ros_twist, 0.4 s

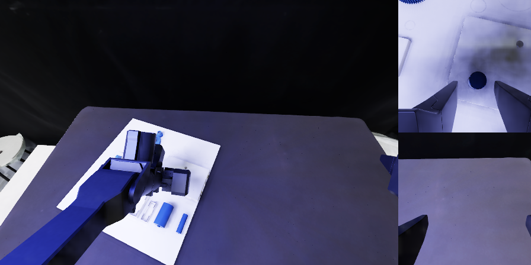R 354 -253 274, 77 -2 -64, -2 -100 0, 86. L 390 230 66, 50 -3 -87, -6 -100 0, 32. Camera 178 94 543, 62 6 -78, 8 -100 -2

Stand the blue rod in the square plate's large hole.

right_twist: {linear: {x: 0.000, y: 0.000, z: 0.000}, angular: {x: 0.00, y: 0.00, z: 0.00}}
right_gripper: {position: 0.086}
left_twist: {linear: {x: 0.014, y: 0.001, z: -0.032}, angular: {x: 0.00, y: 0.00, z: 0.00}}
left_gripper: {position: 0.032}
